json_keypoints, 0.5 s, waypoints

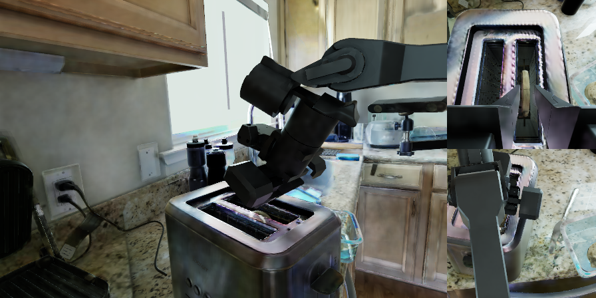R 534 -5 201, 54 -19 -82, -32 -95 1, 19. Camera 376 365 367, 52 -84 -18, -85 -52 -6
{"arm": {"points": [469.3, 17.8, 300.3, 539.8, 13.7, 201.3, 527.5, -23.2, 201.7]}}

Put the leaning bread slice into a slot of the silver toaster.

{"arm": {"points": [462.1, 18.1, 314.3, 532.7, 14.4, 215.3, 520.2, -23.3, 215.7]}}
